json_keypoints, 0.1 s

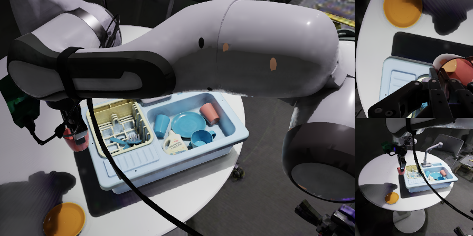R 729 220 176, -9 6 -99, 95 -29 -10, 5. Camera 262 414 772, 43 -49 -76, -75 -66 0
{"arm": {"points": [739.4, 212.4, 295.7, 717.5, 223.4, 177.6, 740.9, 216.4, 175.1]}}

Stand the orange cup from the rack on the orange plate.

{"arm": {"points": [738.2, 247.2, 271.1, 723.8, 255.0, 151.8, 743.9, 252.5, 150.9]}}
